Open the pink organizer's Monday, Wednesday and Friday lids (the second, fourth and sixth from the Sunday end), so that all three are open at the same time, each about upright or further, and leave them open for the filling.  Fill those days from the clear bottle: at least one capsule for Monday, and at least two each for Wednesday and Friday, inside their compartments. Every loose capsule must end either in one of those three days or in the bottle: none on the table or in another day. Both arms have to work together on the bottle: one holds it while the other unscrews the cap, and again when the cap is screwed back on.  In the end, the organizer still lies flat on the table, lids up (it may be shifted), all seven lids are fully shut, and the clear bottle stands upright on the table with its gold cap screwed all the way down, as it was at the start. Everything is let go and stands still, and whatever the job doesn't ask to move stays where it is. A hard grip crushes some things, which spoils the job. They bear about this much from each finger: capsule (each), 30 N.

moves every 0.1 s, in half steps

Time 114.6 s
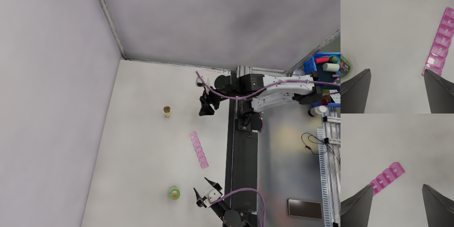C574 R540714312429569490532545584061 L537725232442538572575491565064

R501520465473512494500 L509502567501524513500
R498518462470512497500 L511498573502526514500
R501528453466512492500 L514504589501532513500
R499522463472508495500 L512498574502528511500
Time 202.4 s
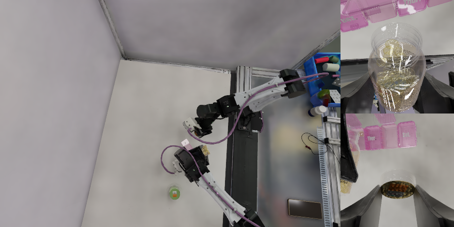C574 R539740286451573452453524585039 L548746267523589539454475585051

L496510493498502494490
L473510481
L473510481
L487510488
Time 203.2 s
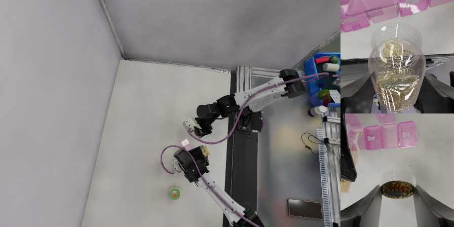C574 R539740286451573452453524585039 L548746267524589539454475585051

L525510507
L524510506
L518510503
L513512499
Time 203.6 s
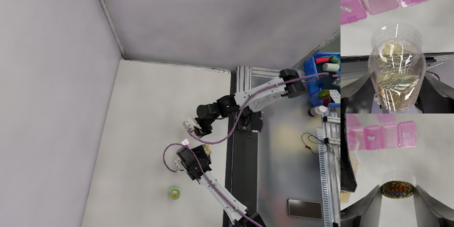C574 R539740286451573452453524585039 L551746268525589538455476586051

L509512498
L506510498
L506510498
L506510498
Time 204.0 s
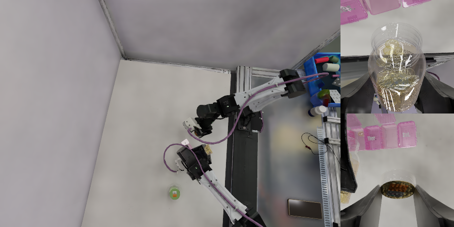C574 R539740286451573452453524585039 L551746268525589538454476586051

L506510498
L506508498
L501506499
hold
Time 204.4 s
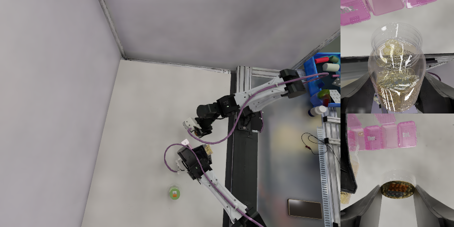C574 R539740286451573452453524585039 L552747268526589538454477586051

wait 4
L474500488502500496490
L449496478503500492490
L478496490503500492490
L510492505503500495490
L511488504
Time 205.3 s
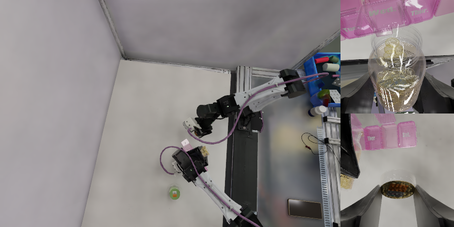C574 R539740286451573452453524585039 L548748266527588538453478585051

L497488497
L471486488
L468486488
L483486496
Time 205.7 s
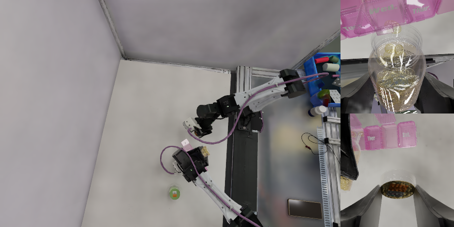C574 R539740286451573452453524585039 L547748266527588539453477585051

L504488504
L517492507
L518492508
L523492511
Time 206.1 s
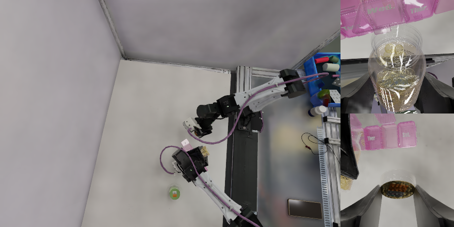C574 R539740286451573452453524585039 L548748266528588539453477585051

L525492510
L524492509
L517490507
L508486506
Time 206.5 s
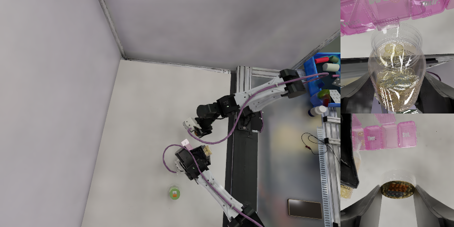C574 R539740286451573452453524585039 L551749267529588538454479586051

L502484506
L501484504
L503484503
L503486503
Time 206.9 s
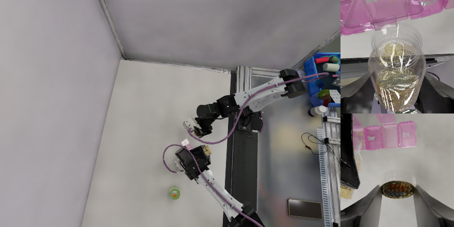C574 R539740286451573452453524585039 L551749267529588538453478586051

L504486502
L503486503
L503490503
L501496501
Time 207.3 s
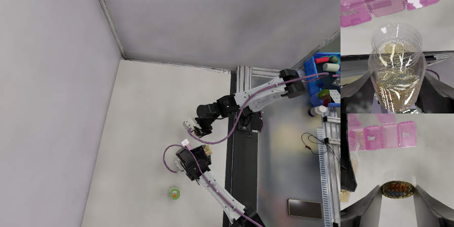C574 R539740286451573452453524585039 L551747268528588539453477585051

hold
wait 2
R490500516 L501504501492500512490
R479502534 L504508502487500525490
R470502548 L502510506483500539490
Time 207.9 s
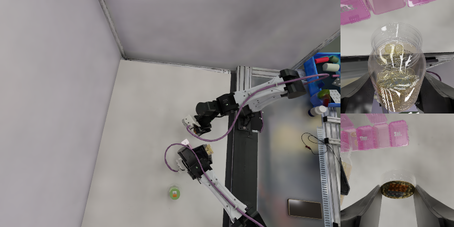C574 R537741290449573454455523586039 L553747268526589537456477587051

R466500546500496500490 L495508507482498546490
R465494539500492503490 L470508524485496537490
R464486532498490504490 L451510535488492526490
R470486521497488505490 L442510538492492518490
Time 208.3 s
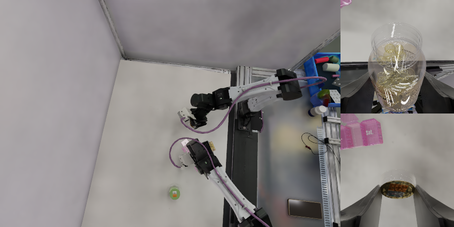C574 R533742299449574456458523588039 L553745273513593535460473588051

R480488504498488504490 L445518535492492512490
R489488494497488503490 L459530520488494505490
R492488488497490503490 L464530516486494502490
R489486488496492504490 L465526515489496502490
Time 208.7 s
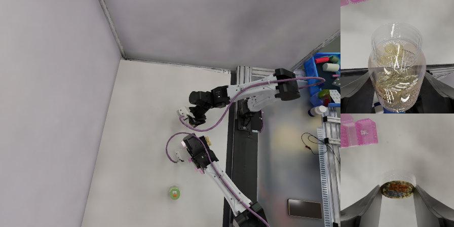C574 R533742300450574456456522587039 L549745279510593535460472587051

R489486488496494504490 L468522512489496502490
R489488488497494503490 L470522505489496502490
R489488491497494503490 L474524501489496502490
R493492493 L472524495495496491490
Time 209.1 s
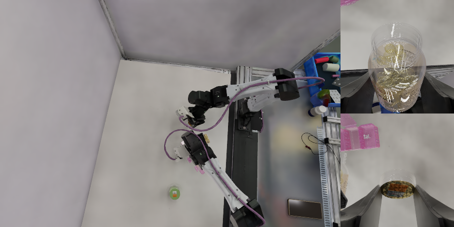C574 R531741300450573454454523586039 L548745281511593535460472587051

R499498496 L469522490497496481490
R503502497 L471520491500496476490
L471520491500498482490
L479518492498500489490
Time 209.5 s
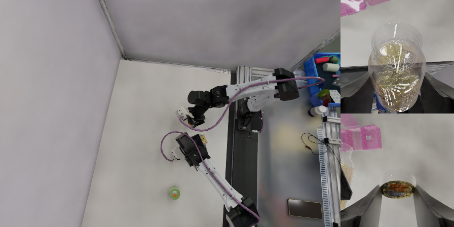C574 R531740299450573453453523585039 L545746281518591537456474586051

L489516494496502493490
L490516495496502496490
L489518496
L489520496493502498490
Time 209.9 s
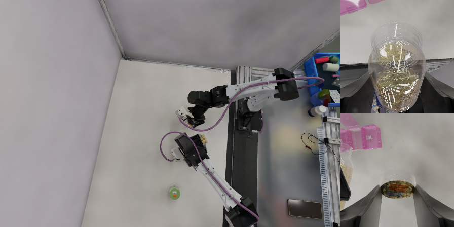C574 R531740299450573453453523585039 L545746281520591537456474586051

L490520495
L492514494
L493506493
L493500495
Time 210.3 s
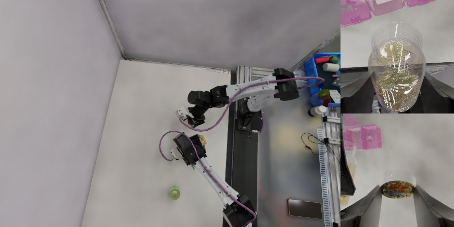C574 R531740299450573453453523585039 L545748280521591535456477587051

L494498500
L496498501
hold
hold
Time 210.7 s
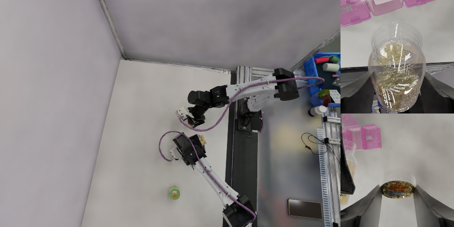C574 R531740299450573453453523585039 L544747280521591535456477587051

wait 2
L475492490505498488490
L450482480510498475490
L478482493510500475490
L524490503507500481490
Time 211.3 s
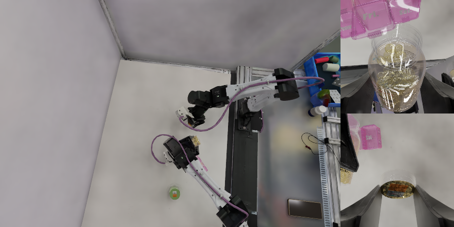C574 R531740299450573453453523585039 L535746278523589539452476584051

L538496501504506486490
L533494501504508486490
L502486496505506490490
L506488498505502493490
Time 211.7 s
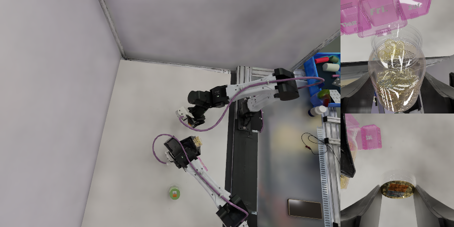C574 R531740299450573453453523585039 L538746278527588538453477585051

L515494502505502493490
L532500506503502492490
L536502508503502492490
L539500511503502492490
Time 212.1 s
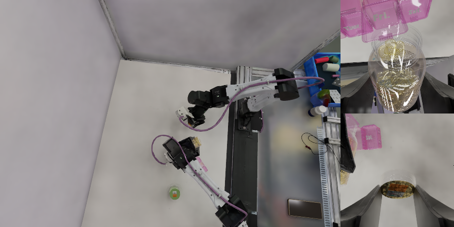C574 R531740299450573453453523585039 L538747278528588538453478585051

L540496515505502493490
L543492518506502495490
L537494515506502495490
L532494512506500495490
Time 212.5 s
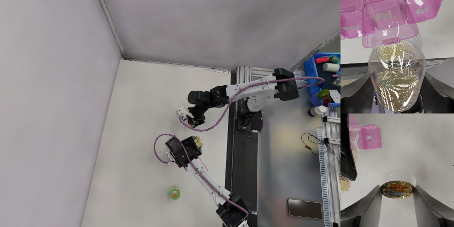C574 R531740299450573453453523585039 L540748279529588537453479586051

L523488511507500496490
L522486510507500496490
L522482510507500496490
L521482508507500496490
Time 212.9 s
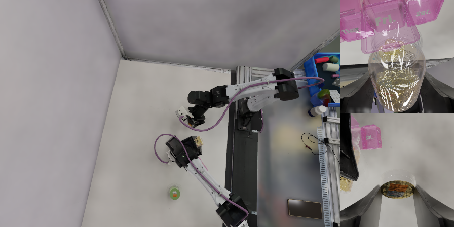C574 R531740299450573453453523585039 L540749279529588537453479586051

L522482507507500496490
L524482509507502496490
L521480508506502498490
L512474511507502499490
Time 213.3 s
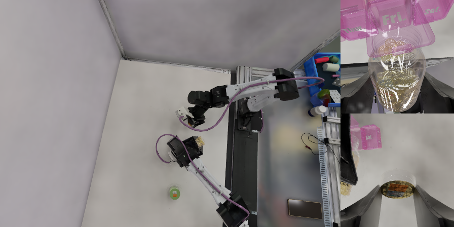C574 R531740299450573453453523585039 L543749279530588538453480586051

L507478507506500500490
L500488503
hold
L497508497
